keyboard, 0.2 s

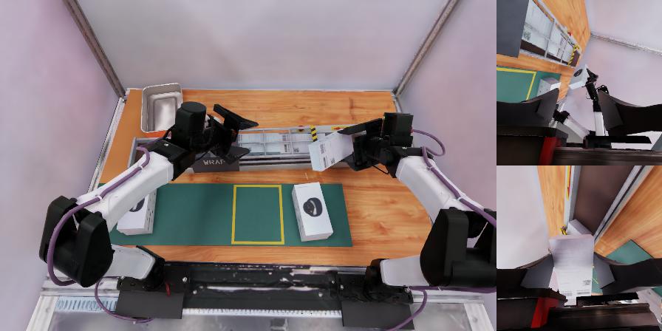R 285 712 489, -16 70 70, 23 71 -66, 79. L -10 625 458, 67 45 59, 27 -89 37, 86. Camera 855, -2 86 51, 100 2 0

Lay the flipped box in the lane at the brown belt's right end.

R> d17 f5 w5 k6 e4 l4 x12 L> a28 f8 k3 q6 j5
